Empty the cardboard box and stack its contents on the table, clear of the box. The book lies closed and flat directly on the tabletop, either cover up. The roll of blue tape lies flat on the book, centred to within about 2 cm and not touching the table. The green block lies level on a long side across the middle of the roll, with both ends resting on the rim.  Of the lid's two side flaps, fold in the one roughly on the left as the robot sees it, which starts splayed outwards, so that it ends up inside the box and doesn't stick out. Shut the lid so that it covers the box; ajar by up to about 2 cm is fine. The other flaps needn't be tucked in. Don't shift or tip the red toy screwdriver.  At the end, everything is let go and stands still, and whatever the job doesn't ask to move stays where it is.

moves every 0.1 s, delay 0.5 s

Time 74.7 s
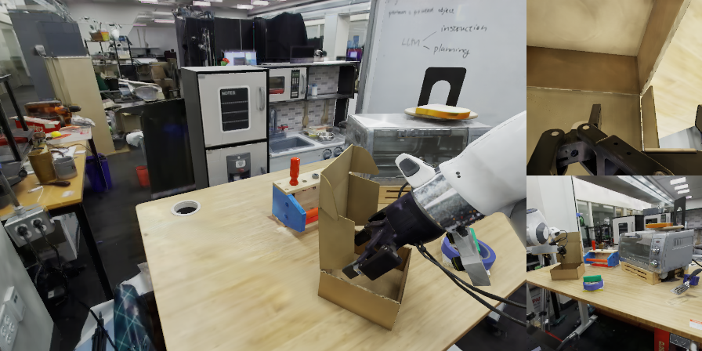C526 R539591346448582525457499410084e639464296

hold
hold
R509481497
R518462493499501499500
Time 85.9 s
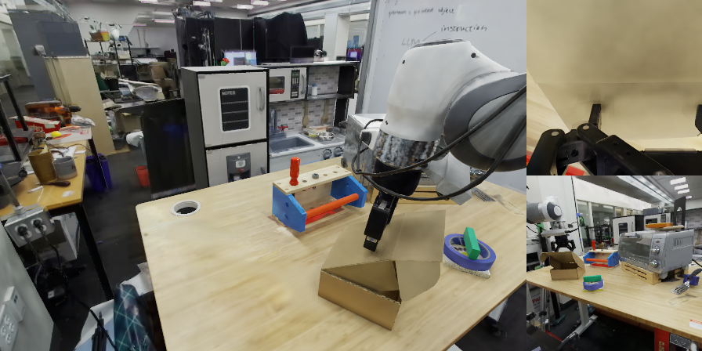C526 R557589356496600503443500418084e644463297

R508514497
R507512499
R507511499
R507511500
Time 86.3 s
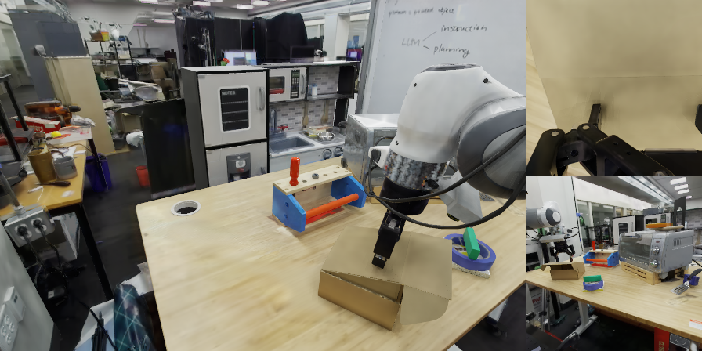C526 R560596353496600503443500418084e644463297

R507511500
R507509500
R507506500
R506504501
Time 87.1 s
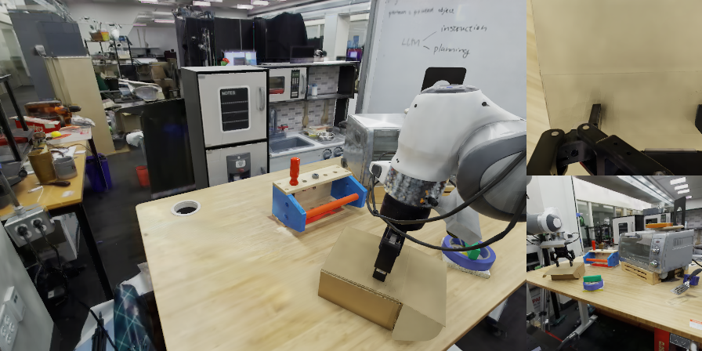C526 R561602352495600502443499418084e641464300

R506500501
R504499500
R503498500
R503498499
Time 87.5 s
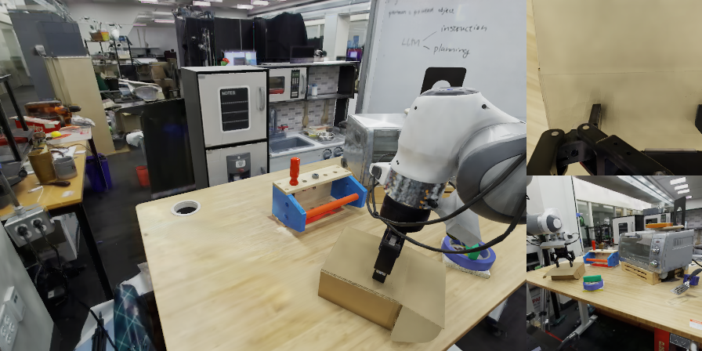C526 R561603352495600502443499418084e641465300

R502498499
R500498499
R499498499
R498499499
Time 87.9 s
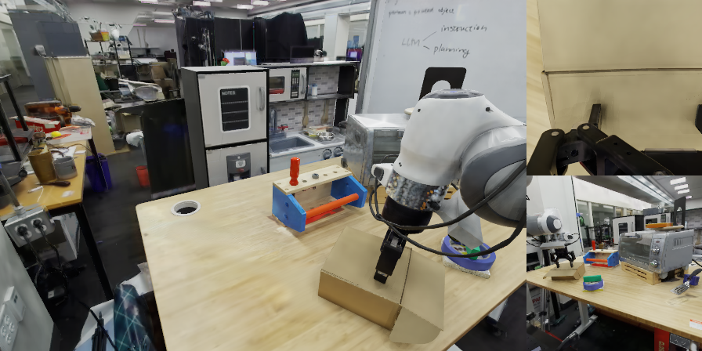C526 R562604353495600503443500418084e641464300

hold
hold
hold
hold
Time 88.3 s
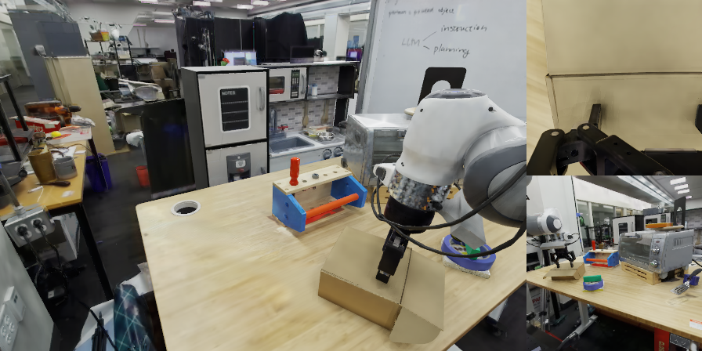C526 R563603353495600504443500418084e642464300

hold
R500477500
R500455500
R504435497
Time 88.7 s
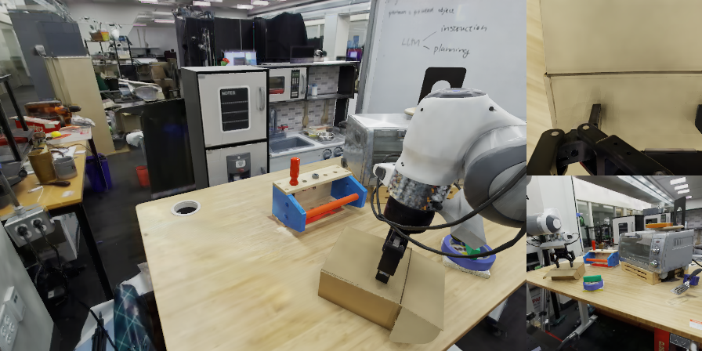C526 R563603352495600504443500418084e642464299

R507424494
R511421488
R513422484497499499500
R515425482496499499500
R514426482496498500500
R509449485496497501500
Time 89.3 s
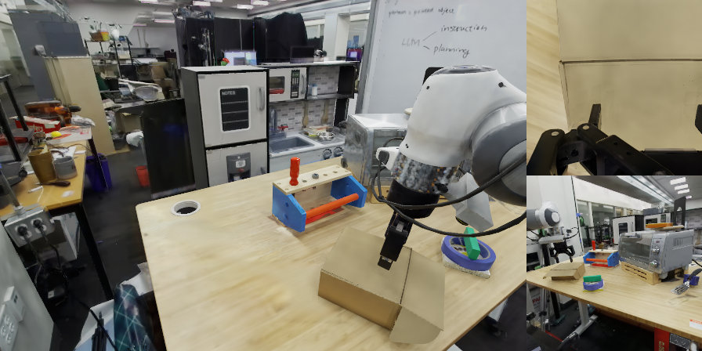C526 R563593353495600506443502418084e647461294

R504471489496497501500
R500491492496497500500
R498501494495497500500
R497504495495497500500
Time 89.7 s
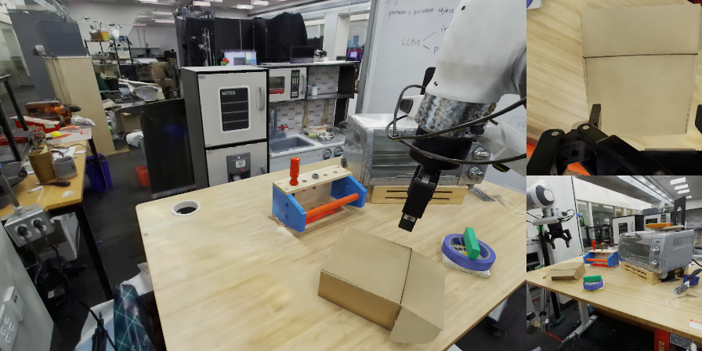C526 R567569351497600507441503419084e659457283

R497504495495497500500
R497503497497497500500
R497501499
R497499501
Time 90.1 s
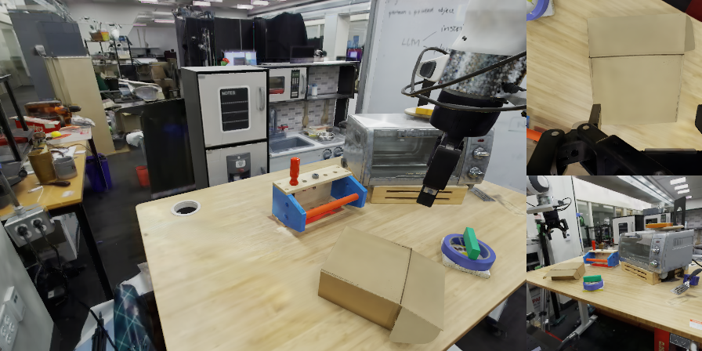C526 R570558349496600507441503420084e665456277

R498498502
R498498502
R499499502
hold
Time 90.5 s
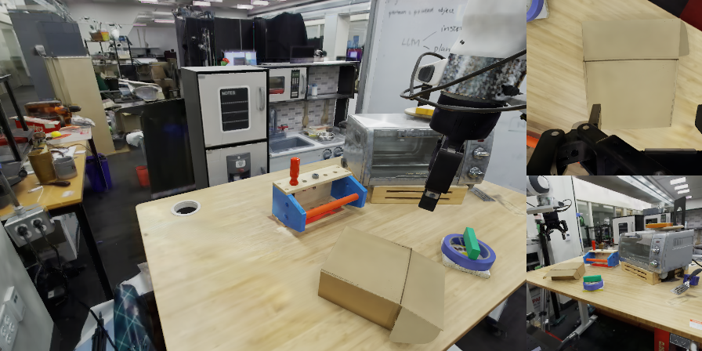C526 R570560348496600504443501418084e665456278

hold
hold
hold
hold
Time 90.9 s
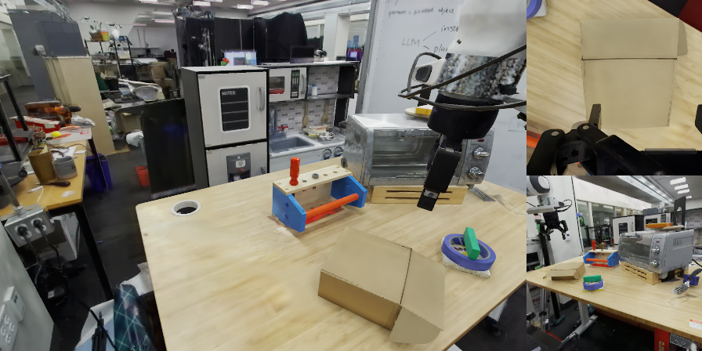C526 R569559348496600503443500418084e664456278

hold
hold
hold
hold
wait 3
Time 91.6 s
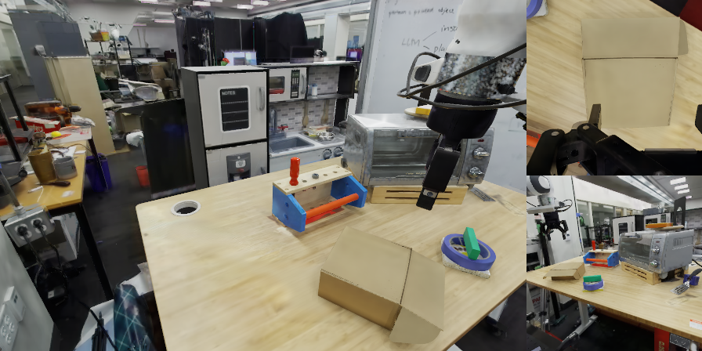C526 R569559348496600503443500418084e664456278

hold
hold
hold
hold
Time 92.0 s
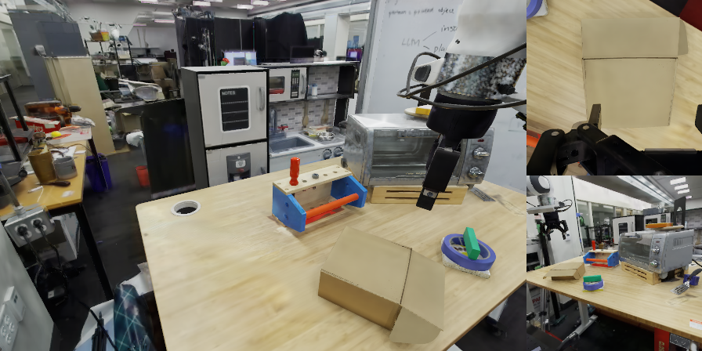C526 R569559348496600503443500418084e664456278

done
